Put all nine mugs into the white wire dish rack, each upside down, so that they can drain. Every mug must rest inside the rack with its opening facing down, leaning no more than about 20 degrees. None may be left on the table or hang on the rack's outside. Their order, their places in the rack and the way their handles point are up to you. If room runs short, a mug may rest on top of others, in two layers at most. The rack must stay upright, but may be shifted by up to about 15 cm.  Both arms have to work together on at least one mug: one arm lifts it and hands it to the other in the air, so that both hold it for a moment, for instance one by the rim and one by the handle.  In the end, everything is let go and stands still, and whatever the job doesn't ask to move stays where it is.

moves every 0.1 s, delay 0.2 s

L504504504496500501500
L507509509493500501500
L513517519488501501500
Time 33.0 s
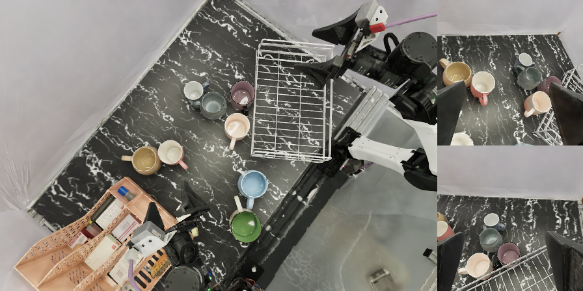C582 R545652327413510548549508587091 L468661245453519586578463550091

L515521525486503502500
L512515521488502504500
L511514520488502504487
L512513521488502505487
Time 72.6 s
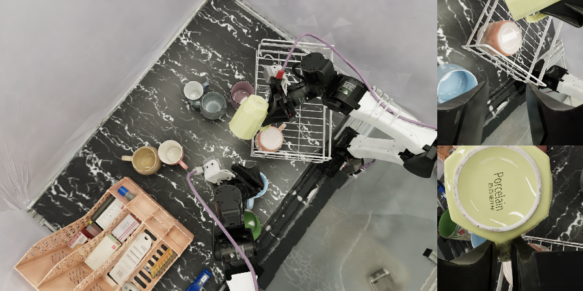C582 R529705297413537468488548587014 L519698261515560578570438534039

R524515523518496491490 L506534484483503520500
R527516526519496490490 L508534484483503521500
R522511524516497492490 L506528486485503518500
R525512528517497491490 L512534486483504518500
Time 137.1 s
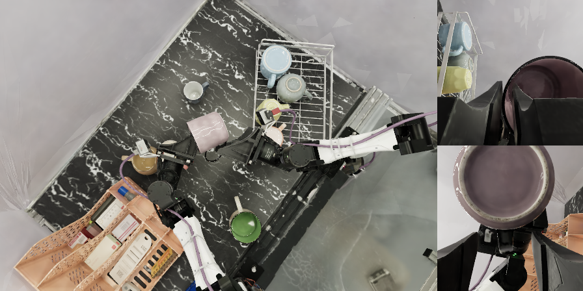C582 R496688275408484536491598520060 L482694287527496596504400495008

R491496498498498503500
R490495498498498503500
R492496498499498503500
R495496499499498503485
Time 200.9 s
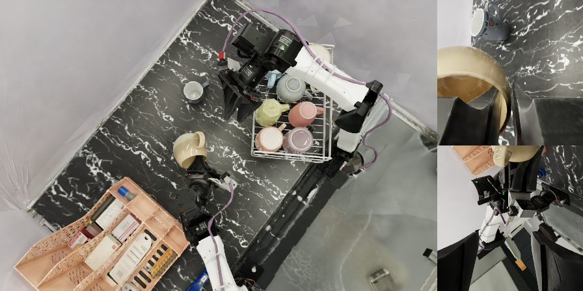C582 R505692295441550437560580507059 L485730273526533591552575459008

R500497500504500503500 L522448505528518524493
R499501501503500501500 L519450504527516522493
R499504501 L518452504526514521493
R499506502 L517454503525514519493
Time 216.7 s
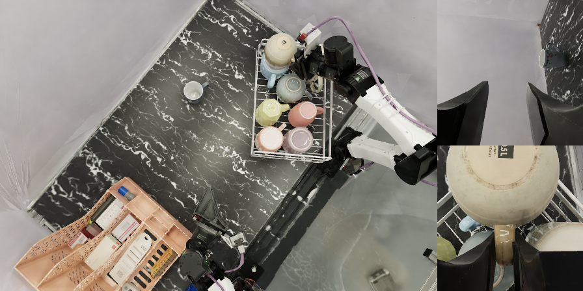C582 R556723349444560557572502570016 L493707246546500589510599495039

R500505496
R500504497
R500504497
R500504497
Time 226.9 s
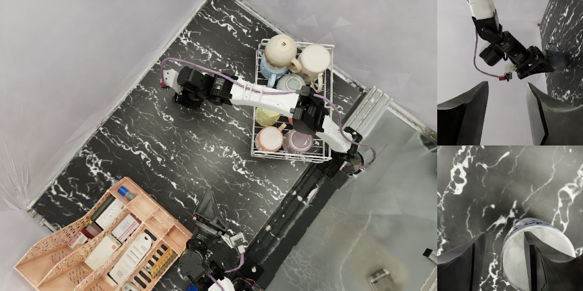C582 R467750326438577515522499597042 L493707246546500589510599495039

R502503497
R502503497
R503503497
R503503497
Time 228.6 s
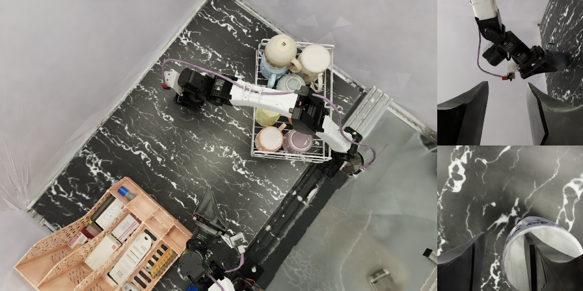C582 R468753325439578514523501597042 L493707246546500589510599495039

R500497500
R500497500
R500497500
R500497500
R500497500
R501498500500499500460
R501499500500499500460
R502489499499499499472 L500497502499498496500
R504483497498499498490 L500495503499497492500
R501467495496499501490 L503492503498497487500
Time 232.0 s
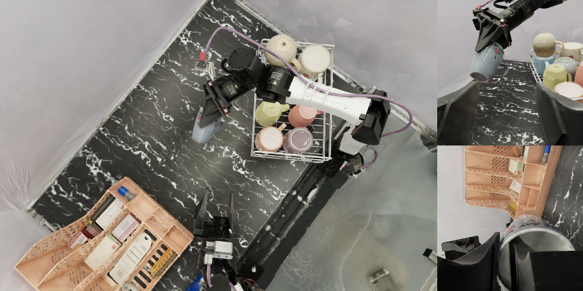C582 R483695292414529458511591540011 L498688245516464592598513488059

R512451482482496513490 L500498496503501475500
R513450482481496513490 L500497497503502474500
R511460485485497510490 L501498496502501480500
R512458485485497511490 L500498498502501478500
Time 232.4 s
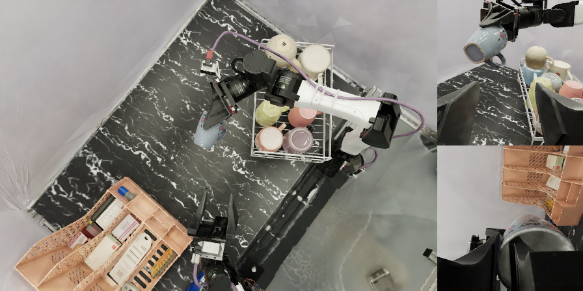C582 R487681287413510453503599517011 L497687245506460591598486487059

R513457486485498511490 L499499499502501476500
R511465489487498510490 L499502500501502479500
R510468491489498509490 L498499502501502477500
R509470493490499509490 L497495504502503476500
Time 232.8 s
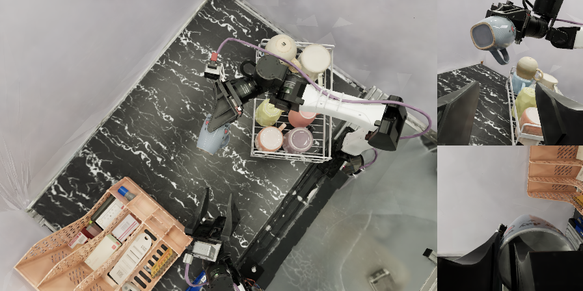C582 R490673283413499451499600500011 L497685245499457590594468486059

R507478495493499508490 L500494509502503477500
R505483495495500507490 L501492512503503480500
R503486497498500506490 L502490512503503484500
R502489497499501506490 L501490507503502490500
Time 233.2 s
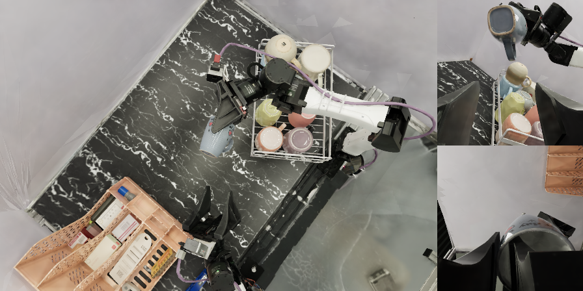C582 R492668282414492450496599490011 L496685247492458590585449484059

R502490498500501506490 L501490505503501494500
R502491498501501506490 L503491506503501497500
R501491499501501505490 L504491509503501498500
R501492500501501504490 L505492509503501499500
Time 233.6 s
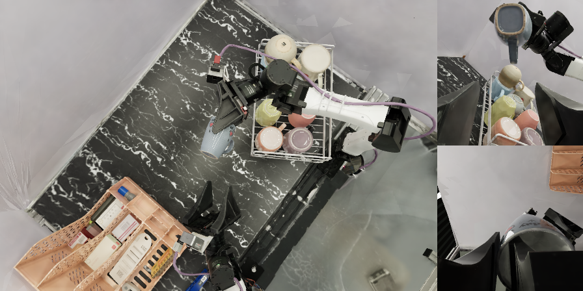C582 R492667281415490449495599489011 L496685250489459591579441483059

R500495501501502503490 L505490506504501500500
R499498502 L504488502505501501500
R498500502 L504486500505501501500
R498501502 L504484498506500502500
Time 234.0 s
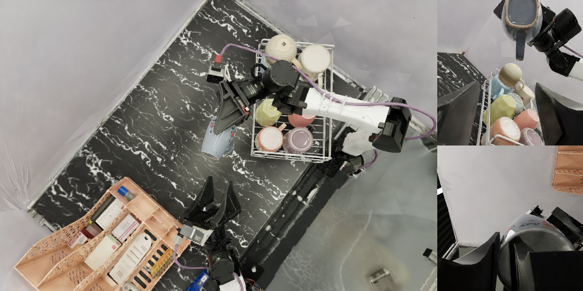C582 R493664281415487449491599490011 L497686253489461592577439484059

R498502501 L504484498506500502500
R498503501 L504485498506501502500
R499503501 L504486498505501502500
R499503500 L504487498505501502500
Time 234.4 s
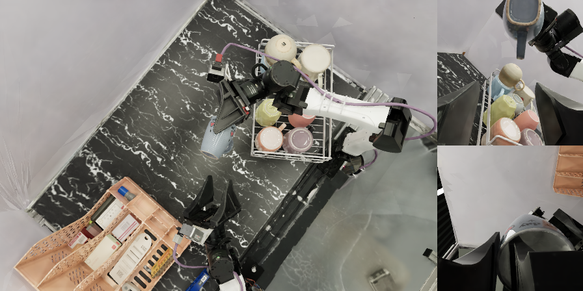C582 R493664281415486450490599490011 L496686253488461591577439484059

R499503500 L504491498503501501500
R499503500 L502496499
R499502500
R499502500
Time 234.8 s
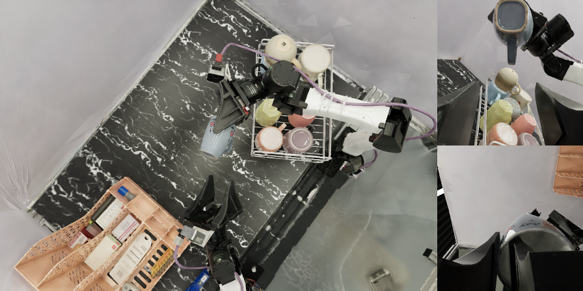C582 R493664281414486450490599490011 L497683253490457590578441481059

R499502500
R499502500
R499502501
hold
hold
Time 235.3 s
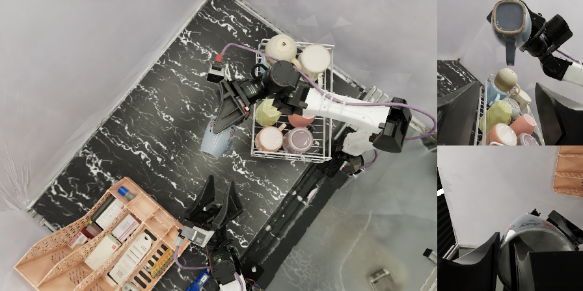C582 R493664281414486450490599490011 L498683253490457590578441480060

hold
hold
hold
L504496503501502501500
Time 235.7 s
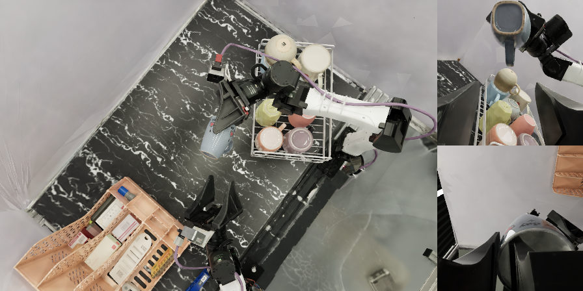C582 R493664281414487450491599490011 L498682253490456589578441480060

L506491507501504502500
L506487517501505502500
L507487526501506502500
L505494535499504501500
L503499536498503500500
L501500531498501499500
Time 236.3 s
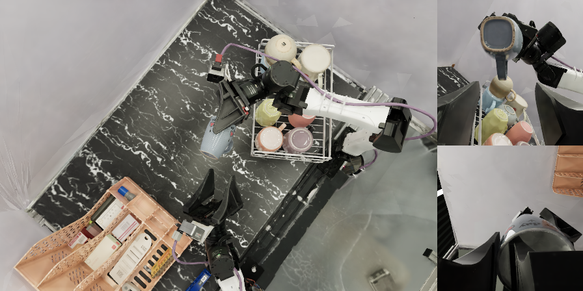C582 R493664281414487450491599490011 L498677258493454588578443476060

L501500525
L501502521
L501504519498498500500
L500506516497498501500
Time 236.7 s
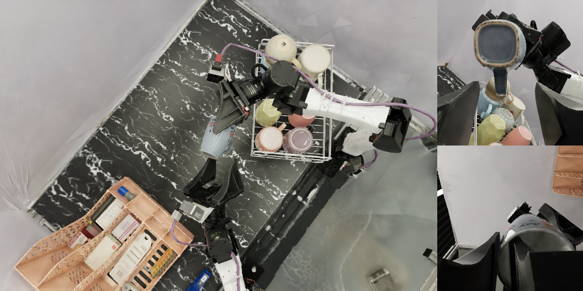C582 R493664281414487450491599490011 L499676268496455589577442474060

L499506514497498501500
L499506511497498501500
L500508512497498501500
L501509512497499501500
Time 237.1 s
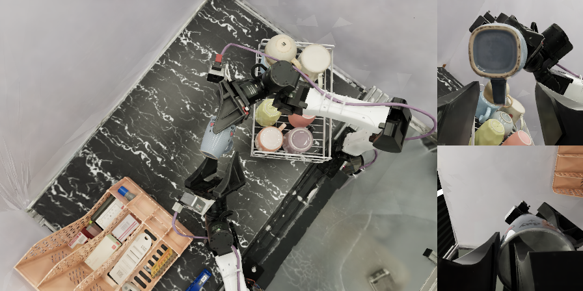C582 R493664281414487450491599490011 L500675271496455589577442473060

L501508513497499501500
L500508511497499501500
L499508508498498501485
L499508505498498501485
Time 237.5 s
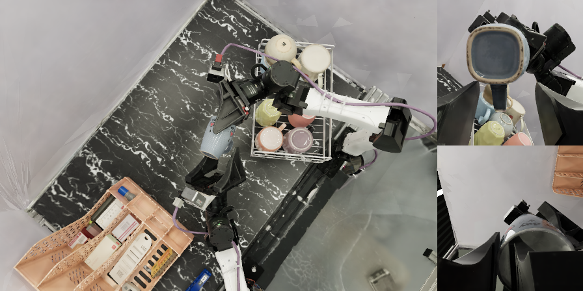C582 R493664281414487450491599490011 L501675274497455589576441473060

L499508505498498501489
L499507504498498502500
L499507504498498502500
L499506503
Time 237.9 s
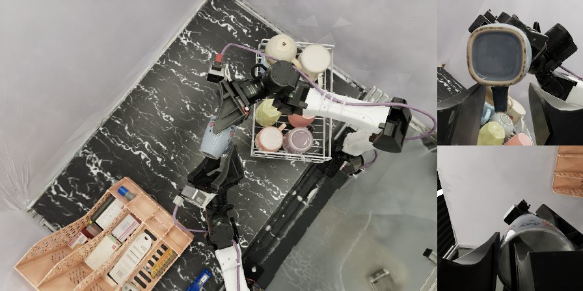C582 R493664281414487450491599490011 L501675275496455589576441474045

L499504502499499501460
L500503501499500500460
L500502501499500500469
L501500499500500500488
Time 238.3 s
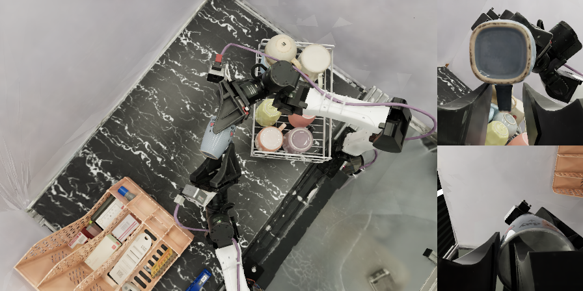C582 R493664281414487450491599490011 L500677276496456590578442475022

L501500500500500500487
L501500499500500500488
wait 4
R501501499500499500522
R501500498500499500522
R506502506500498500520
R510503513501497500500 L499496498
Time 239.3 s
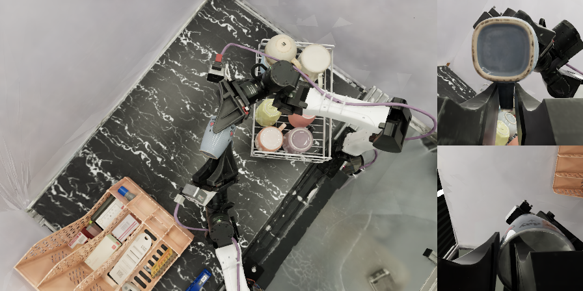C582 R493664281414487450491599490012 L500677276495457590578442476013

R515506521501496499500 L498494497
R519509528500496498500 L498494497
R519506535500496497500 L499495497
R518504539500495496500 L500497498502501500490
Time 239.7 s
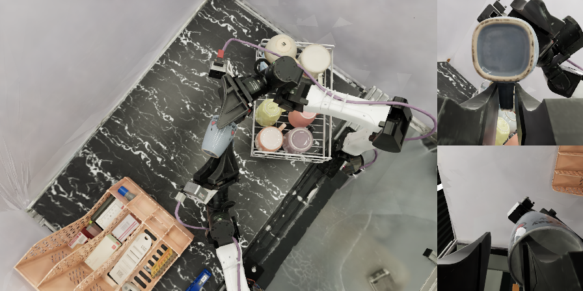C582 R495664283416486448489599492032 L501678277496459591577441477013

R515502537500495495500 L501498498
R513499537500493493500 L506498500499504503490
R513498537500490491500 L513500501496506506490
R510500528499491491500 L513500501496506506490
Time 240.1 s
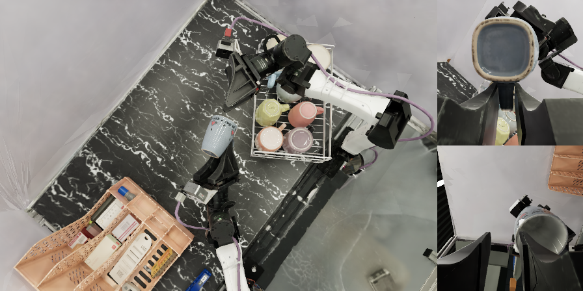C582 R500663297416487447488599495032 L501678277496459591577441477013

R507506524497493489508 L517499503492508509490
R505510518495494489508 L520494504491509512490
R503509512494495490506 L524490505488511516490
R501509510494497491500 L528485505488512518490
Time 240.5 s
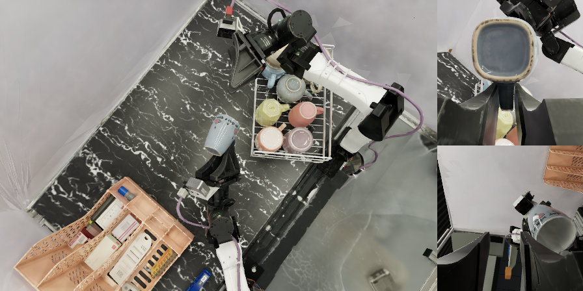C582 R502659306420491441489599500037 L503683278501466594579442479013

R500509506493499492500 L530486504487513519490
R500507505494499493500 L531492504485513519490
R499507505494500493500 L529500504483513519490
R499507505494500493500 L527505503482512519490
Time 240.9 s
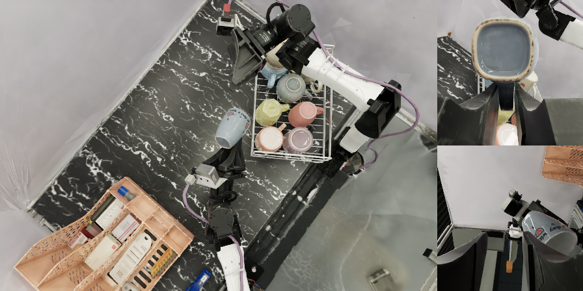C582 R503660308421493439491600500040 L509681281514480597585452478013

R499506505495501494500 L526506501482513519490
R499505505496501495500 L525508500482513519490
R499504503497500497500 L524511500481513519490
R499503501 L524515499480513518490
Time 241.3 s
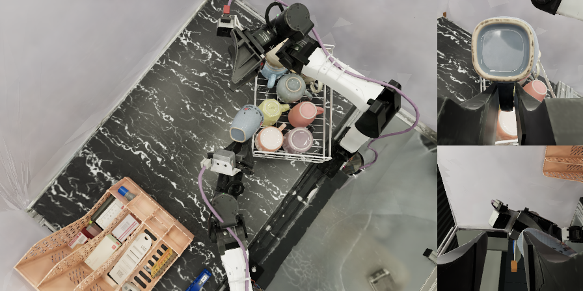C582 R503661308421494439495600496040 L516681282526498597590463475013

L524518497480514518490
L523518494480514518490
L521518492481514518490
L520517491481514519490
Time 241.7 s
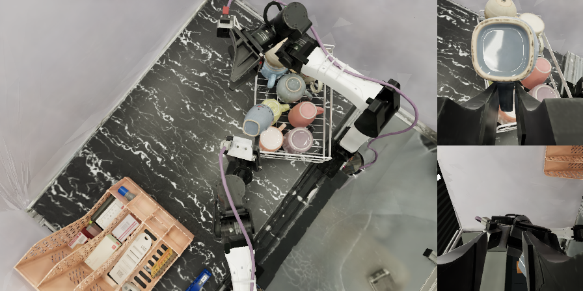C582 R503662309421495439499600493040 L521682284534519592593475471013

L518518490481513519490
L516519489481513519490
L514522486481513519490
L514524484480513519490
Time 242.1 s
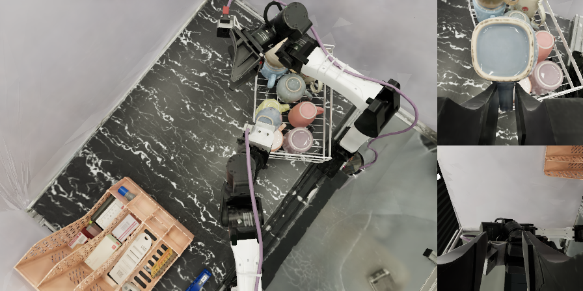C582 R503662309421495439498600494040 L527685284539540583592487463013

L515528486481514518490
L516531488481515517490
L511526488485511512490
L507525490487508508490
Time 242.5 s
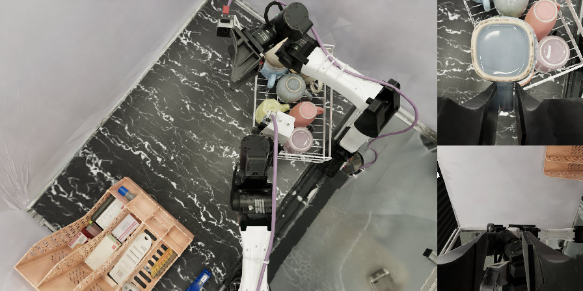C582 R503661309421494439497600495040 L531691283539559571589497454013

L505521490490506505490
L505514494494505503490
L508511497496505502490
L508509498496505501490
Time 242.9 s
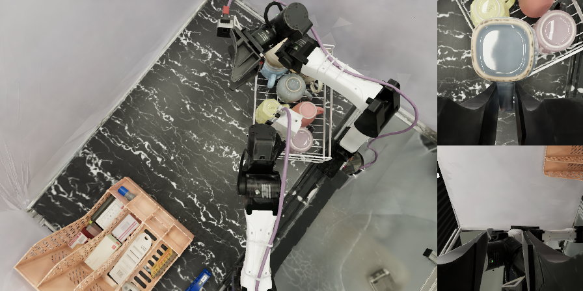C582 R503662309421494439497600494040 L533699282537570560585500448013

L507507497497504500490
L506508497497503499490
L506507496498503499490
L506509496498503498490
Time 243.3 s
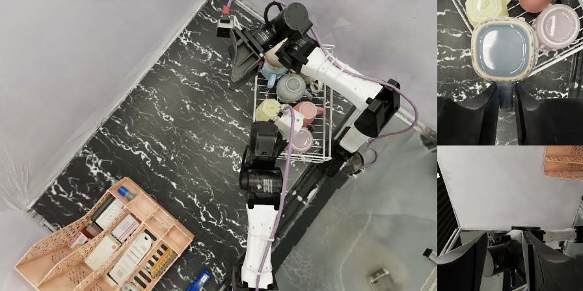C582 R503662309421494439497600494040 L534702283537573558584501446013

L506510496498503498490
L506505496499502498490
L507498496501502497490
L506494497502502497490
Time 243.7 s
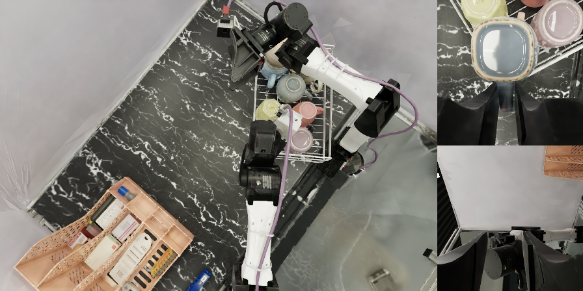C582 R503662309421494439497600494040 L533706283537575555584500445013

L506492496502502497490
L506490495502502497490
L506489494502502497490
L506490494501502497490
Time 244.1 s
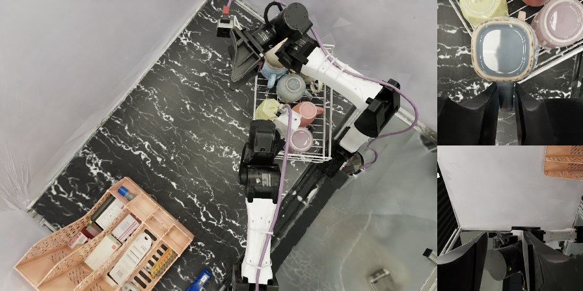C582 R503662309421494439497600494040 L533708283537575555584500445013

L506491494501502497490
L506492495
L504496496
L503500498
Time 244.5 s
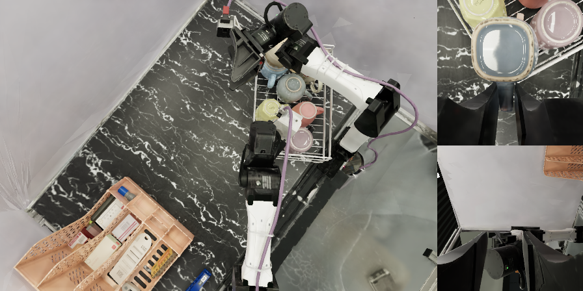C582 R503662309421494439497600494040 L534706283538574556583500445013

L501503499
L500504500
L500504500
L500504500
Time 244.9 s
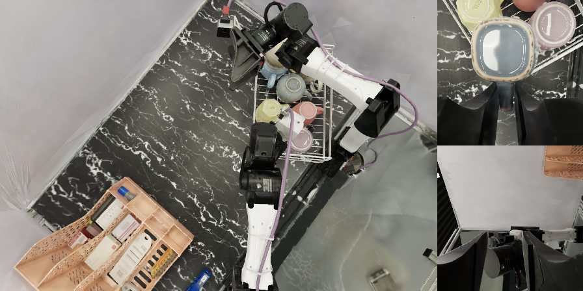C582 R503662309421494439497600494040 L535704282540572556582499443013

L499503500
L499503500
L499503500
L499503500
L499503500
L500503501
L499502501
L499502501
L500502501
L500502501
L499502501
L500506503
L500510505500499501490
L500517506
L500523507
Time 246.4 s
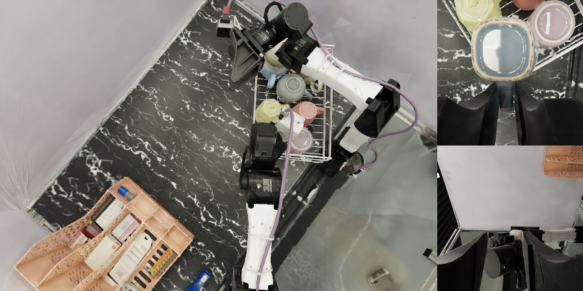C582 R503662309421494439497600494040 L535705282540573556582498443013

L500524506
L500519506504499502490
L500509505507499502490
L500495506509499501490
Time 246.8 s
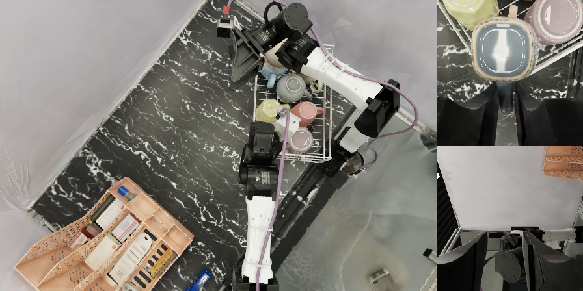C582 R503662309421494439497600494040 L535714282540576552582495444013

L499487505510499501490
L498489503508499501490
L498493502506499501490
L498494501506499501490
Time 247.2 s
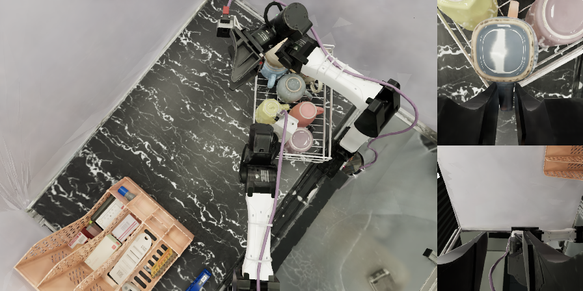C582 R503662309421494439498600494040 L536721282540576552582495444013

L498493501505499501490
L498496499504499501490
L498499499503500502490
L498498498503500502490
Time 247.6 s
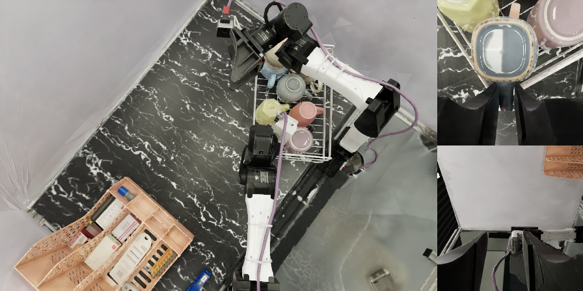C582 R503662309421494439498600494040 L536721282540575553582497443013

L497498498
L497498498
L498498497
L497498497
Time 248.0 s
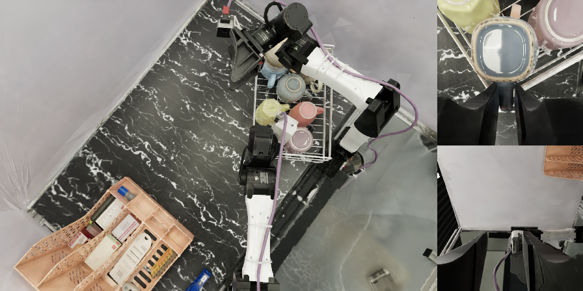C582 R503662309421494439498600494040 L536722283540574554582497443013

L497498497
L497498497
L498497498
L498498498
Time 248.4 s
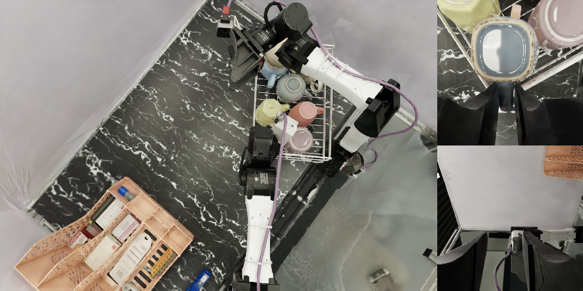C582 R503662309421494439498600494040 L536722283540574555582498444013

L499498499
L499498499
L500497500
L500498500
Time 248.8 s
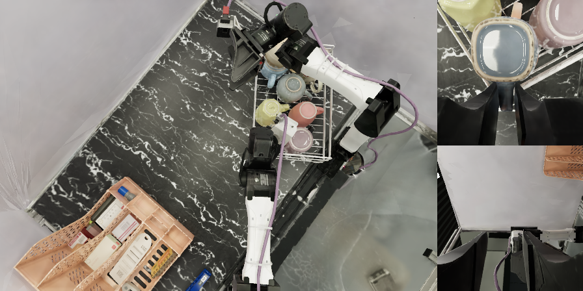C582 R503662309421494439498600494040 L535722282538574555583499444013

L500498500
L500497500
L500498500
L501498500
L501498500
L500498500
L500498500
L501498500
L500498500
L500498501
L501498501
L501498501
